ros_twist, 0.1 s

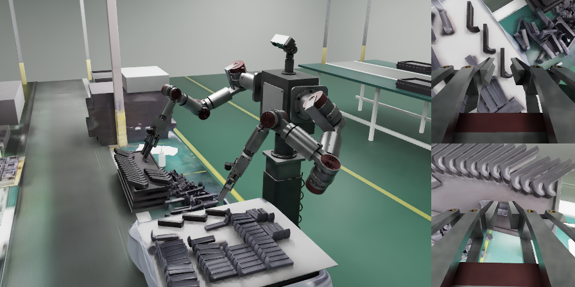R 632 -237 138, 53 13 -84, 24 -97 0, 20. L 450 419 187, 40 -24 -88, -51 -86 0, 31. Camera 930 1680 888, -32 -88 -34, -94 34 0

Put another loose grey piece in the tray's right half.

right_twist: {linear: {x: -0.002, y: -0.001, z: 0.010}, angular: {x: 0.00, y: 0.00, z: 0.00}}
right_gripper: {position: 0.000}
left_twist: {linear: {x: 0.000, y: 0.000, z: 0.000}, angular: {x: 0.00, y: 0.00, z: 0.00}}
left_gripper: {position: 0.032}
